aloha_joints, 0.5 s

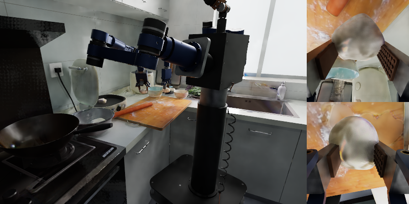R joints 2 56 -86 -81 -76 -115, 468 -209 117, 0 0 -100, 1 -100 0, 35. L joints -3 65 -75 87 -49 -15, 505 16 146, 29 -37 -88, 78 62 -1, 51. Camera -453 883 490, 66 -68 -32, -71 -70 0
[-0.060, 1.129, -1.311, 1.512, -0.861, -0.270, 0.67, 0.043, 0.976, -1.501, -1.419, -1.318, -2.006, 0.47]

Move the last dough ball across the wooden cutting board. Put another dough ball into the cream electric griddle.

[0.035, 1.041, -1.051, 1.639, -0.901, -0.586, 0.63, 0.043, 0.976, -1.501, -1.419, -1.318, -2.006, 0.45]
